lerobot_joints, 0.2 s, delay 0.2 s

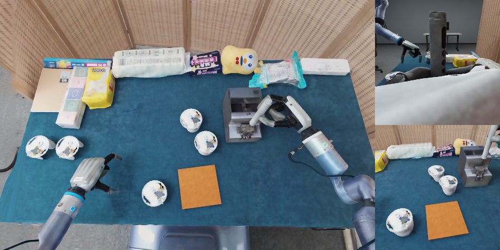R joints 24 -103 79 -52 -12 -39 -52, 494 -171 234, -9 100 3, 100 9 -1, 19, tips 1 98 119, -11 117 144, -13 82 82, -29 80 72, -47 77 73. L joints -11 -71 -7 -111 69 60 18, 291 276 89, 9 -63 -77, 99 14 1, 94, tips -1 66 146, 10 153 154, 20 77 85, 31 83 75, 48 83 70. Camera 215 17 829, 35 5 -94, 9 -100 -1
{"right_j1.pos": 23.5, "right_j2.pos": -102.5, "right_j3.pos": 79.4, "right_j4.pos": -51.6, "right_j5.pos": -11.6, "right_j6.pos": -39.2, "right_j7.pos": -51.6, "right_grip.pos": 19, "right_thumb_x.pos": 1.4, "right_thumb_y.pos": 98.3, "right_thumb_z.pos": 118.9, "right_index_x.pos": -10.6, "right_index_y.pos": 117.0, "right_index_z.pos": 144.1, "right_middle_x.pos": -13.3, "right_middle_y.pos": 82.0, "right_middle_z.pos": 81.8, "right_ring_x.pos": -28.9, "right_ring_y.pos": 79.7, "right_ring_z.pos": 72.4, "right_little_x.pos": -47.5, "right_little_y.pos": 76.9, "right_little_z.pos": 72.6, "left_j1.pos": -10.9, "left_j2.pos": -71.4, "left_j3.pos": -6.5, "left_j4.pos": -111.1, "left_j5.pos": 68.6, "left_j6.pos": 60.2, "left_j7.pos": 17.8, "left_grip.pos": 94, "left_thumb_x.pos": -1.5, "left_thumb_y.pos": 66.0, "left_thumb_z.pos": 145.7, "left_index_x.pos": 10.1, "left_index_y.pos": 152.6, "left_index_z.pos": 153.7, "left_middle_x.pos": 19.6, "left_middle_y.pos": 77.1, "left_middle_z.pos": 84.8, "left_ring_x.pos": 30.6, "left_ring_y.pos": 83.0, "left_ring_z.pos": 74.6, "left_little_x.pos": 47.6, "left_little_y.pos": 82.9, "left_little_z.pos": 69.9}

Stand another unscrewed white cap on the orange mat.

{"right_j1.pos": 23.5, "right_j2.pos": -102.5, "right_j3.pos": 79.4, "right_j4.pos": -51.6, "right_j5.pos": -11.6, "right_j6.pos": -39.2, "right_j7.pos": -51.6, "right_grip.pos": 0, "right_thumb_x.pos": 1.2, "right_thumb_y.pos": 97.9, "right_thumb_z.pos": 119.6, "right_index_x.pos": -10.6, "right_index_y.pos": 116.2, "right_index_z.pos": 143.8, "right_middle_x.pos": -13.3, "right_middle_y.pos": 82.0, "right_middle_z.pos": 81.8, "right_ring_x.pos": -28.9, "right_ring_y.pos": 79.7, "right_ring_z.pos": 72.4, "right_little_x.pos": -47.5, "right_little_y.pos": 76.9, "right_little_z.pos": 72.6, "left_j1.pos": -9.6, "left_j2.pos": -78.3, "left_j3.pos": -4.8, "left_j4.pos": -117.3, "left_j5.pos": 66.1, "left_j6.pos": 65.5, "left_j7.pos": 29.8, "left_grip.pos": 100, "left_thumb_x.pos": -1.5, "left_thumb_y.pos": 66.9, "left_thumb_z.pos": 145.4, "left_index_x.pos": 10.2, "left_index_y.pos": 152.1, "left_index_z.pos": 153.8, "left_middle_x.pos": 19.6, "left_middle_y.pos": 77.1, "left_middle_z.pos": 84.8, "left_ring_x.pos": 30.6, "left_ring_y.pos": 83.1, "left_ring_z.pos": 74.6, "left_little_x.pos": 47.6, "left_little_y.pos": 82.9, "left_little_z.pos": 69.9}
